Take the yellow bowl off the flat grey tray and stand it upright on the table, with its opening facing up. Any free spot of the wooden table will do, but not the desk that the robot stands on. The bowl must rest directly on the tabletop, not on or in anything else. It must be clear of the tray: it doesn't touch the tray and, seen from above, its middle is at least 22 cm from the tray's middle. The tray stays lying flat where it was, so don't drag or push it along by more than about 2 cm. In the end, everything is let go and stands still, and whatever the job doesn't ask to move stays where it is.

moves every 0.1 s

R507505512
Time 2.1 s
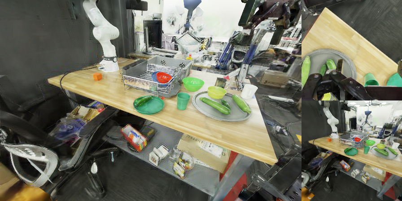C533 R578515345502600493401501483088e646426253

R515511524500500502500
R516512526
R521516534501499502491
R523518538501499502491
R525519542501499502493
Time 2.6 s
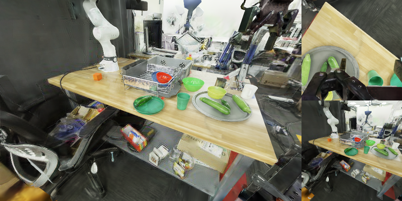C533 R583519354498600492401497485078e645425257

R521515534
R521515535501498501494
R521515538502498501494
R523516543502498502500
R519511536
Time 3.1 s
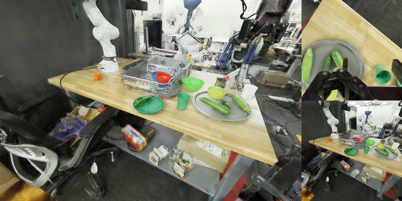C533 R589525363495600492401494485073e643424263

R520513538501498501495
R520514540502498501495
R522516545502498502500
R518513536
R519514538501499501494
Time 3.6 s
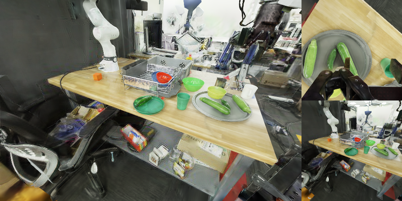C533 R598532376493600493401492485066e640424273

R518515540501499502494
R520517544501499503500
R516513536500499503500
R516515537500499503495
R515516540500499504495
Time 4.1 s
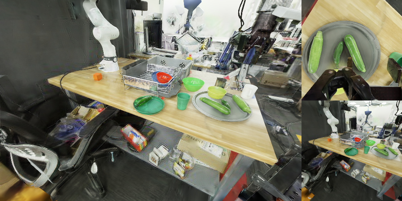C533 R605537386491599493402490485058e638425283

R517518544501499505500
R513515537501499504500
R515517538501499504495
R515518540501499504495
R517520544501499504500
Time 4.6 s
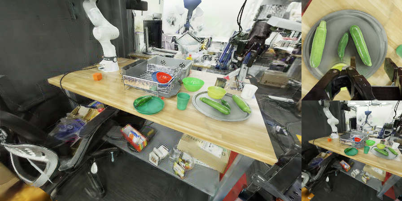C533 R611544397488599494402487485051e636427293

R514516537501499503500
R515518538501499503495
R515520540501499504495
R517522544501499505500
R514517537501500504500
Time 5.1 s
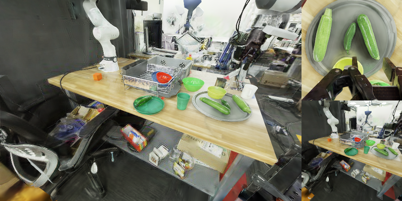C533 R617551408485599493402484485046e634432305

R515520539501500504494
R515522541502499504494
R516524544502499504500
R513519537502499503500
R513523538502499503500
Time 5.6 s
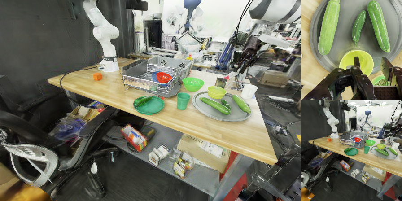C533 R623559418482598494403481485040e634438316

R512525539502499504500
R513528542502499505500
R510523536502499504500
R509527535502499504500
R507529535501499504500
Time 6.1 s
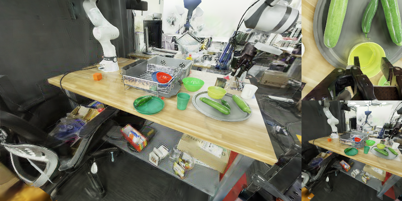C533 R628568428479598494403479485040e634446326

R506530535502500505500
R505527532502500504500
R502526527502499504500
R499522522502499504500
R497519519502499504500
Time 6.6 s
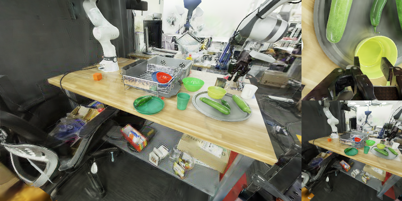C533 R629579434477597493404476486040e635455334

R497516517502499504500
R498513516503500503500
R498510515503500503500
R498509514503500503500
R498508513503499503500
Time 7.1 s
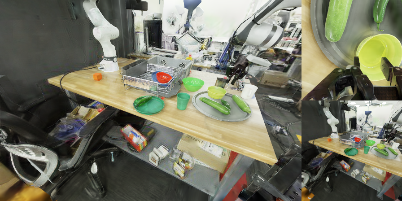C533 R629584436475597493404475486040e636459337

R498508513503499503500
R499507512503500503500
R499504511502500503500
R499502510502500502500
R499500510502499502500
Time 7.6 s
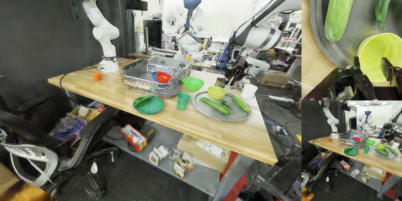C533 R629586437475597494404474486040e636460338

R498498509502499502500
R499498509502499502500
R499498508502499502500
R499499507
R500500505
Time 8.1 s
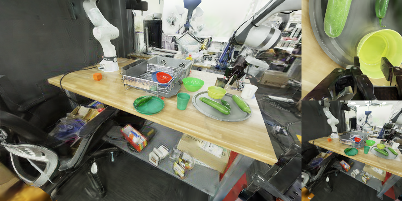C533 R628586438474596495405473485040e636461338

R500501503
hold
hold
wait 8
R504506504
R508514509
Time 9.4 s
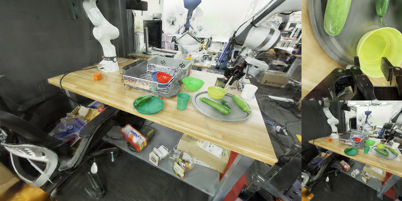C533 R628586439473596495405473484040e637462339

R506526510
R503537510
R498541507
R494540507
R493533506
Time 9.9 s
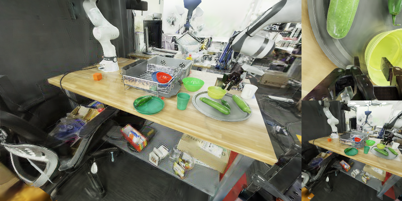C533 R629598440473596494405473485040e637469343

R494525506
R496517506
R497511506
R499506505502500500460
R499503505502500500460
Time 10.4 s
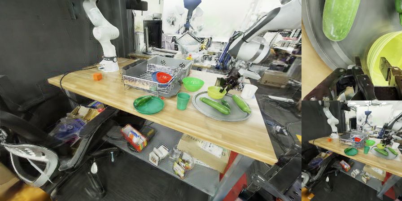C533 R627603441473596494405473485036e637473345

R500502504501500500463
R500501503501500500474
R500501503501500500484
R500502502501500500495
R500502501
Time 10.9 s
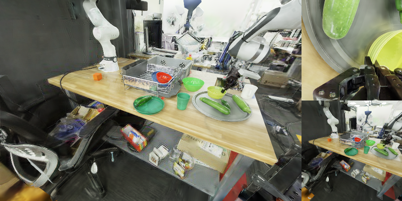C533 R627603441473596495405473484004e637473345

R500502501
R500502501
R500502501
R500502501
R500502501
R500502501
R500493501
R500484500
R500469498
R500453496
R500441489
R500434479
R500447473496500500496
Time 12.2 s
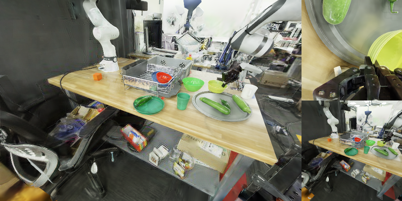C533 R627592445473596500405473483004e637468343

R500462470495500500496
R501477472494500499496
R502486474494500499496
R502489477494500499496
R502488479494500499496
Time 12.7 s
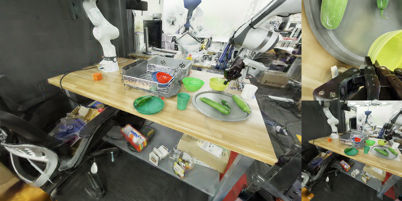C533 R627588442472596499405472483004e637463340

R502486483496500499496
R502487488497500498496
R501492493
R500497497
R500502500
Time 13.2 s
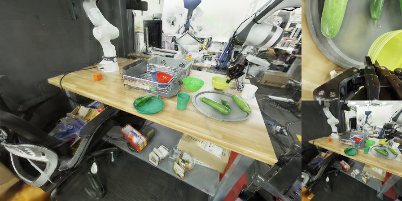C533 R627583437473596495405472485004e637459337

R500505502
R501505503
R501504504
R501503505
R500503505
R500503505
R500503505
R500503505
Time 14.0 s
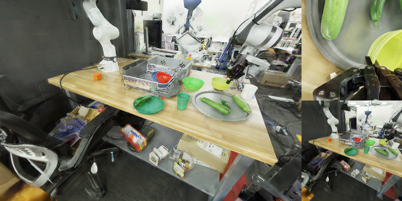C533 R627584437473596494405473485004e637459337

R500502505
R500501504
R500500503
hold
hold
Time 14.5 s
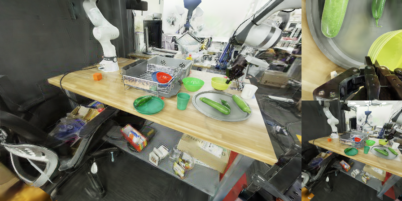C533 R627584438473596495405473485004e637459337

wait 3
R500499485
R500498470
R499497466
R497493454
R496489447
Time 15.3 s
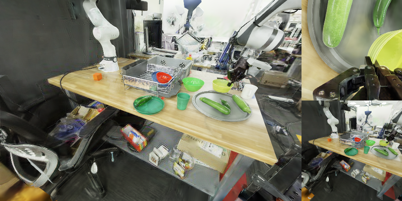C533 R628586433474596495405474486004e637457336

R495486440
R495486448
R494486446
R494487444
R494489439
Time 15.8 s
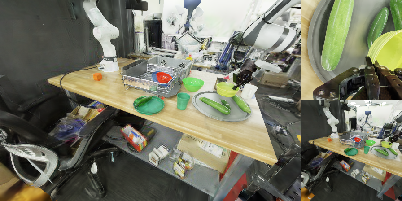C533 R628585417475597494404475485004e637448328

R494490449502500503496
R494489447502500503496
R494489446502500502496
R494490441
R494490450
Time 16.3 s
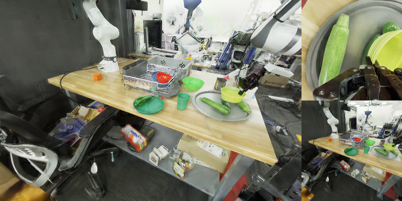C533 R628585401475597494404475485004e637440319

R494491449
R494491447502500503496
R495493442502500503496
R495493451
R496493450
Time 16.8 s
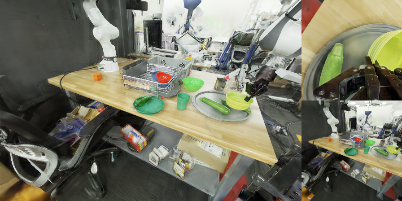C533 R627585387474596494405474485004e638435312

R496494449
R496496444
R497496453
R497499452
R498501451
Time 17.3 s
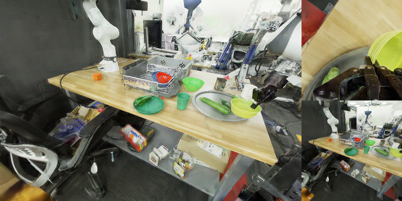C533 R627587372474596494405473485004e638432305

R498505446
R499503455
R500510460
R500514466
R500518469
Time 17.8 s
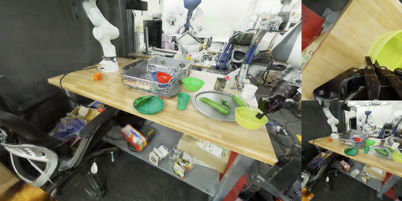C533 R626592359473596495405472485004e637431303

R501520472
R503521479
R504521486
R505519490
R504516494
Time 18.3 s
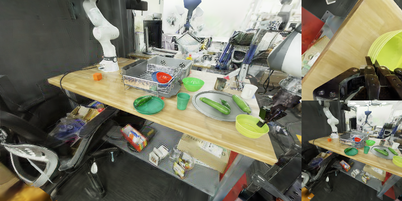C533 R625597354473596495405473484004e636433307

R503514497
R503513498
R503513498
R503513497
R503510497
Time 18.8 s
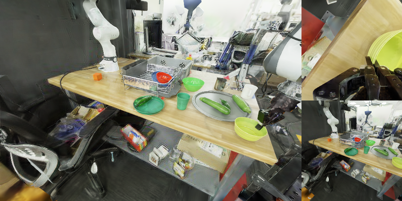C533 R625602354473596495405472484004e636436312

R503507497
R503504497
R503502498
R503501498
R502500498
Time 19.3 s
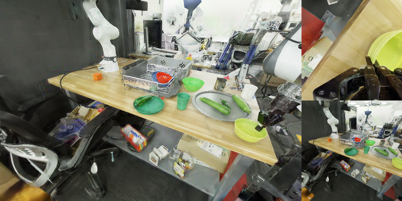C533 R626603353473596495405472484004e636437314

hold
hold
hold
hold
hold
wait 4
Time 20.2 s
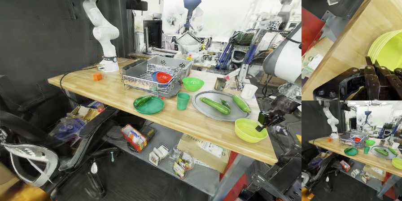C533 R626603353473596496405472484004e637437314

hold
hold
hold
R500499500500500500530
R500499500500500500530
R500499500500500500527
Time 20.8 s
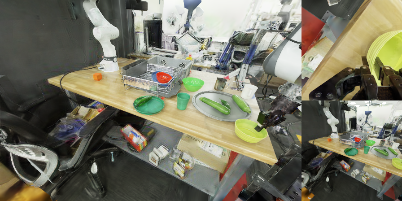C533 R626603353473596495405472484016e637437314

R500499500500500500518
R500499500500500500508
hold
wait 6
R504480501500500500510
R509461502500500500510
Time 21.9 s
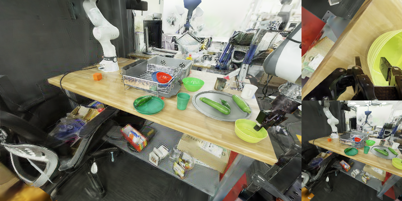C533 R627602353474596495405473484040e637436312

R509439501500500500540
R504424498500501501540
R499437494500501502540
R496457490500501502531
R496479488499501502521
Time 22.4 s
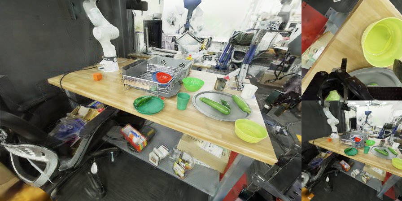C533 R630583356474597498405474484081e639426291

R497494489497500501511
R498500492496500501500
R498502495496500501500
R498501498
hold
